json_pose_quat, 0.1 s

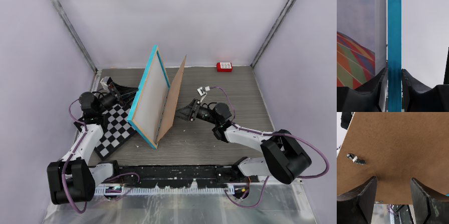R 239 -3 231, 35 93 11, 56 -11 -82, 49. L 298 166 317, 59 -81 9, 3 13 99, 20. Camera -116 16 856, 50 2 -87, 0 -100 -2
{"right": {"position": [0.239, -0.003, 0.231], "rotation": [0.661, -0.663, -0.081, -0.342], "gripper": 0.049}, "left": {"position": [0.298, 0.166, 0.317], "rotation": [0.712, 0.631, 0.243, 0.191], "gripper": 0.020}}

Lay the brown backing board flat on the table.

{"right": {"position": [0.244, -0.038, 0.270], "rotation": [0.717, -0.643, 0.141, -0.229], "gripper": 0.050}, "left": {"gripper": 0.000}}
